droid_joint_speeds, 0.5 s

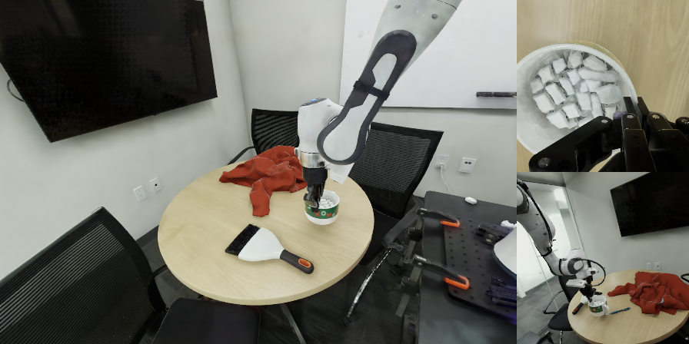R joints 3 21 1 -136 -1 155 3, 492 35 116, -4 0 -100, -1 100 0, 6. Camera 295 570 570, 54 -69 -47, -82 -56 -11

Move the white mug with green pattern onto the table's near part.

[0.02, 0.15, -0.01, -0.06, -0.02, 0.22, 0.04, 1.00]
